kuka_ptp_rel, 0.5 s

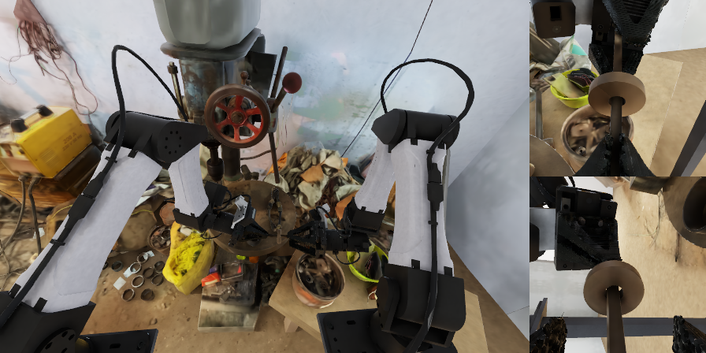R joints -17 148 48 -14 -78 -37, 250 -147 403, 21 96 -21, 15 -24 -96, 61. L joints -24 151 58 41 70 51, 274 -66 398, -21 -94 -25, -98 22 -1, 7. Camera -63 -8 915, 75 -11 -65, -9 -99 6

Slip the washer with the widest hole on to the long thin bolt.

R: PTP_REL {A1 -6.44, A2 3.63, A3 6.37, A4 -20.69, A5 5.07, A6 -18.22}
R: GRIP(61.6)
L: PTP_REL {A1 4.68, A2 1.21, A3 -8.25, A4 21.75, A5 -8.07, A6 -14.35}
L: GRIP(0.1)
